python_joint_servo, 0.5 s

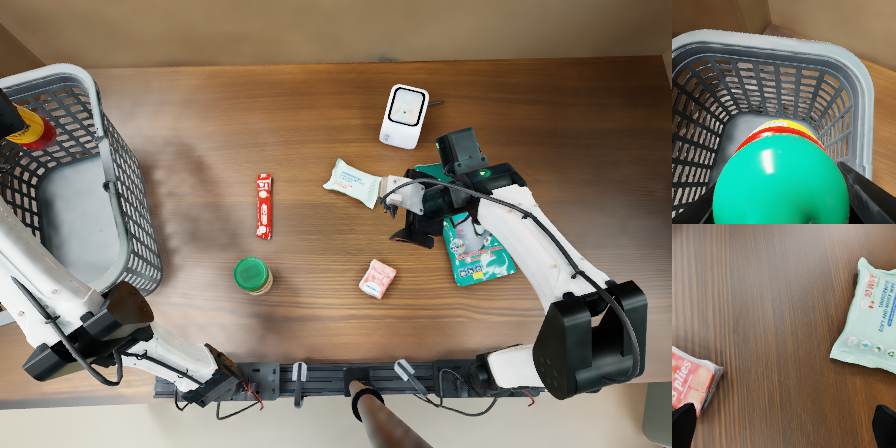R joints 14 92 65 -47 -30 -65, 304 -86 138, 10 54 -83, 99 -12 3, 93. L joints 36 108 142 -79 3 6, 365 505 413, 61 36 -70, 48 -88 -3, 46. Camera 37 37 912, 31 0 -95, -1 -100 0
right.servo_j([0.246, 1.614, 1.131, -0.824, -0.529, -1.137])
right.gripper.move(0.093)
left.servo_j([0.626, 1.890, 2.480, -1.385, 0.061, 0.102])
left.gripper.move(0.046)

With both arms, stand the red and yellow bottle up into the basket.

right.servo_j([0.238, 1.691, 1.214, -0.942, -0.434, -1.263])
right.gripper.move(0.094)
left.servo_j([0.682, 2.028, 2.491, -1.349, 0.027, 0.034])
left.gripper.move(0.036)
